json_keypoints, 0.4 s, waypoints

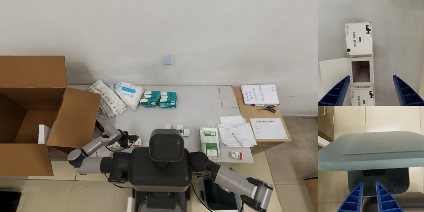R -56 -520 85, 0 -41 -91, -100 -1 0, 20. L 236 262 113, 2 -24 -97, -100 -7 0, 67. Camera -138 -5 1429, 48 1 -88, 1 -100 -1
{"right": {"points": [-56.2, -470.9, 194.8, -36.6, -519.8, 85.1, -76.4, -520.0, 85.3]}, "left": {"points": [234.1, 290.9, 229.2, 192.9, 259.5, 112.5, 279.5, 265.2, 112.7]}}

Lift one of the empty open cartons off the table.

{"right": {"points": [-56.3, -471.1, 194.8, -36.5, -519.8, 85.1, -76.6, -520.0, 85.3]}, "left": {"points": [234.5, 284.7, 205.6, 203.8, 253.8, 89.0, 269.7, 258.2, 89.2]}}
